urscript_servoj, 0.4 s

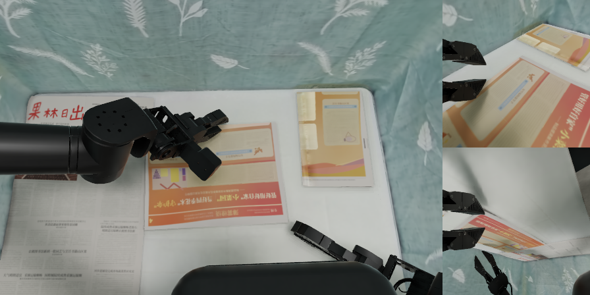R joints 26 -100 67 -146 61 32 -21, 149 -155 56, 52 68 -52, 32 41 86, 26. L joints 77 134 50 -128 2 29 -15, 421 22 62, 43 -52 -74, -47 57 -68, 29. Camera 156 29 761, 28 -1 -96, -5 -100 0
servoj([0.4552, -1.7419, 1.1654, -2.5514, 1.0686, 0.5613, -0.3610]) # right
rq_move(193) # right
servoj([1.3433, 2.3311, 0.8662, -2.2322, 0.0268, 0.5045, -0.2543]) # left
rq_move(187) # left

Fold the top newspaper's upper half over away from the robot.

rq_move(195) # right
servoj([1.3586, 2.3441, 0.8644, -2.2151, 0.0264, 0.5041, -0.2467]) # left
rq_move(185) # left
